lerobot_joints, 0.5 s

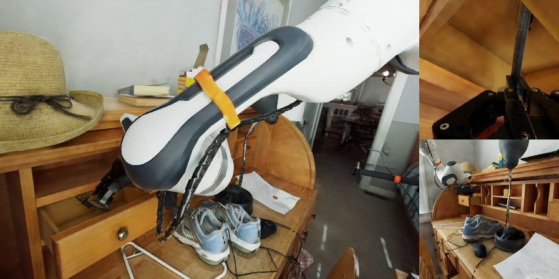R joints 12 35 13 -104 33 184 -57, 758 266 399, 63 31 -71, -60 78 -19, 9. Camera 354 465 669, 50 -82 -27, -83 -54 11
{"j1.pos": 11.5, "j2.pos": 34.9, "j3.pos": 12.8, "j4.pos": -104.1, "j5.pos": 32.7, "j6.pos": 184.5, "j7.pos": -57.4, "grip.pos": 10}

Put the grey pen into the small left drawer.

{"j1.pos": 10.9, "j2.pos": 34.3, "j3.pos": 13.3, "j4.pos": -104.9, "j5.pos": 32.5, "j6.pos": 184.7, "j7.pos": -57.5, "grip.pos": 22}
